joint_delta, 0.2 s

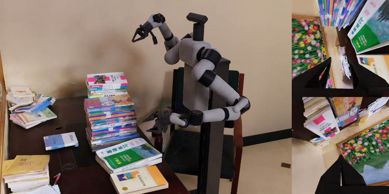R joints 42 73 126 -140 30 -38 -92, 277 -253 575, 76 -1 -64, 33 87 37, 0. L joints 44 40 38 -137 -42 -40 -27, 376 229 244, 76 -51 -39, -31 23 -92, 50. Camera 922 1696 967, -33 -88 -34, -94 35 0

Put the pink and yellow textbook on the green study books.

L494472489510489487491501
